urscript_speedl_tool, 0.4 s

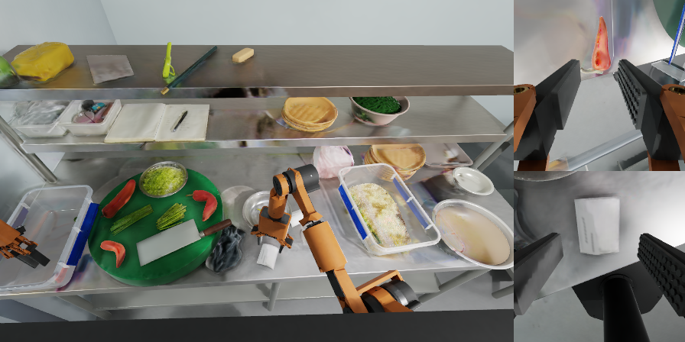R 62 766 352, -1 100 0, 93 1 -36, 64. L -652 761 291, 37 91 -19, 93 -38 0, 34. Base. Camera 853, 2 75 67, 100 -2 0

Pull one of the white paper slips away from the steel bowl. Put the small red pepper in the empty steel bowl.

speedl(in_tool([-0.011, 0.002, 0.139, -0.01, -0.01, -0.16]), a=5) # right
rq_move(130) # right
speedl(in_tool([-0.001, 0.006, 0.137, 0.00, -0.02, 0.05]), a=5) # left
rq_move(92) # left
set_base([0.000, 0.000, 0.000])
